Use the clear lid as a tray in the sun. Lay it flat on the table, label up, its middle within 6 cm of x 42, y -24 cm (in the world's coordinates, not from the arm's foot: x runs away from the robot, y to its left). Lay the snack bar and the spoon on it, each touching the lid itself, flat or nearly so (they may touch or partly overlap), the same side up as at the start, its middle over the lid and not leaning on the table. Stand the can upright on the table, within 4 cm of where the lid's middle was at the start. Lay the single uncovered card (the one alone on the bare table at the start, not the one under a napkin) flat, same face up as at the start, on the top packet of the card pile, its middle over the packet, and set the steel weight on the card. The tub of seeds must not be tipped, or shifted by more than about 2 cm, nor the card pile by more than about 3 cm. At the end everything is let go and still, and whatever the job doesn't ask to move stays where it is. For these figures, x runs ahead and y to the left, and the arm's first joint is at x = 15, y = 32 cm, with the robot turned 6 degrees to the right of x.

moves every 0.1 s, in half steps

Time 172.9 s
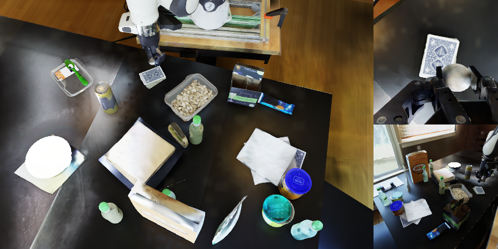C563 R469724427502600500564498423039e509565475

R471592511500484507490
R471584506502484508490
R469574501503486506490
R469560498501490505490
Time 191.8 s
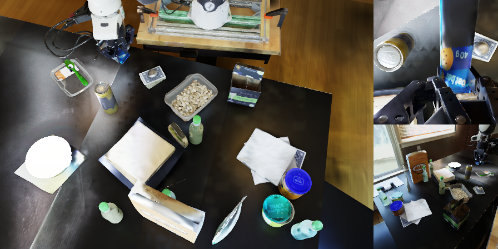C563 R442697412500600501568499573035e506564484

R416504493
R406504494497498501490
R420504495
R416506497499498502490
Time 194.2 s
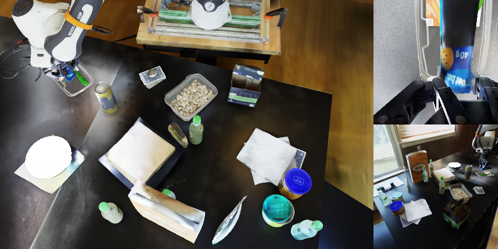C563 R386733418502600504575496566035e480600436

R480556486490500506490
R484554488490500506490
R484548488491498504490
R484542491491498504490
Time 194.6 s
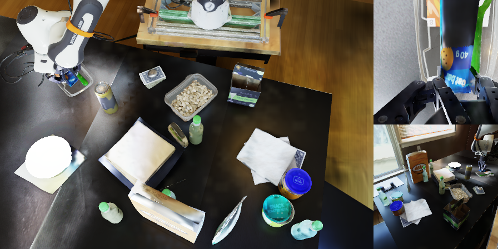C563 R385741418502600504576496565035e477605435

R483534490491498504490
R484528491490498506490
R484526491490498506490
R486526492488498505490
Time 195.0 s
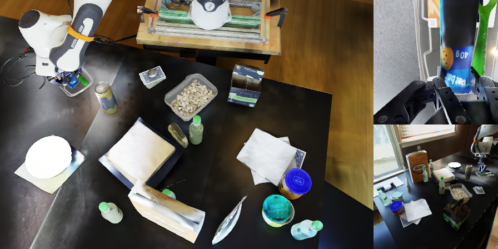C563 R385744418501600504576496565035e476607434

R486526492489498503490
R485524494491498504490
R485518494491498504490
R486514492490498506490
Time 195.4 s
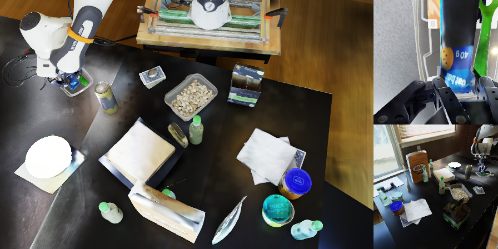C563 R385746418502600504576496565035e475608434

R487510490490498506490
R487510490490498506490
R488508493491498504490
R490508497492498502490
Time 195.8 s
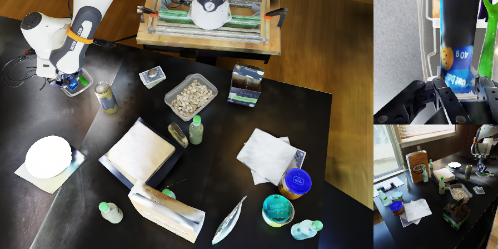C563 R384747417500600501576499565035e475609434

R494506499
R497502498
hold
R504502498
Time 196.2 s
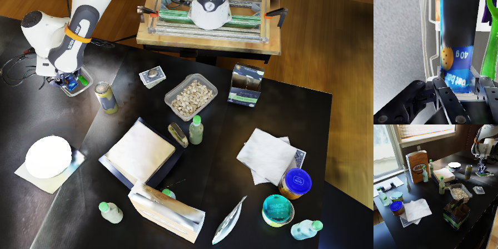C563 R383747417500600499576501565035e474609435

R504500498
hold
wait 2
R503500499500500500516
R503500499500500500516
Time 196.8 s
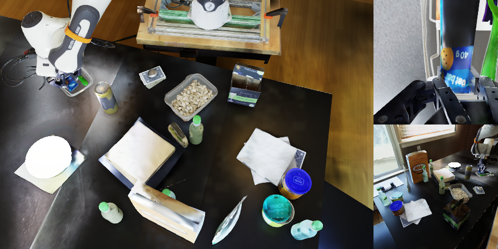C563 R383747417500600499575501566038e474609435

R503500499500500500516
R502500501500500500510
R500456504
R500414504
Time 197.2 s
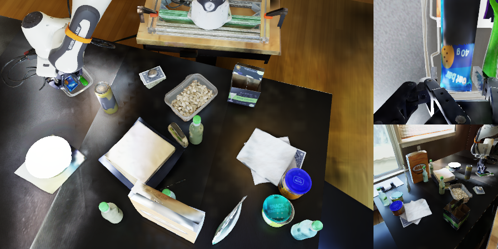C563 R383746416499600498575502566051e474608435

R500374504502500501537
R509348508504500498537
R522348513505500496534
R529362517506502494525
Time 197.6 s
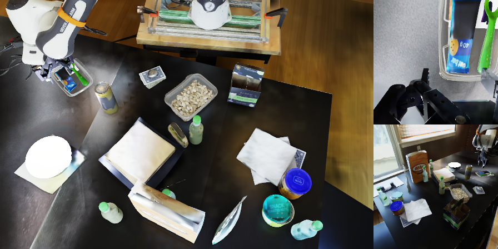C563 R379727414497600497574504567075e478600438

R535408520506504494517
R534448522506506494508e523454525
R531480523507506495500e513472517
R528494523508506493500
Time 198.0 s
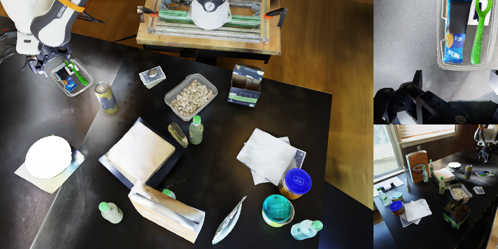C563 R380719415498600496574504567088e482593441

R524496519507506495500
R521494515507506495500
R517490510505504496500
R514488504
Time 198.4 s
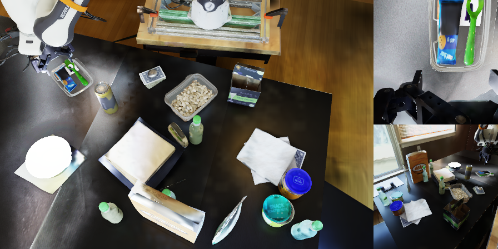C563 R382719417499600499575501566088e482593441

R509490501
R504494500
hold
hold
